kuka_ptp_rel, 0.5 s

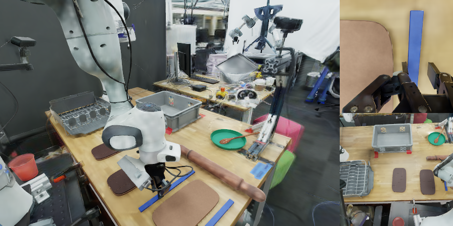R joints -14 32 -2 -144 14 176 -35, 411 -138 24, 0 0 -100, -9 100 0, 35. Camera 219 -526 546, 51 75 -43, 81 -58 -5

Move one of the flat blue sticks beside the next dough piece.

PTP_REL {A1 0.40, A2 0.03, A3 -0.18, A4 0.09, A5 1.21, A6 -0.09, A7 -1.00}
GRIP(32.2)
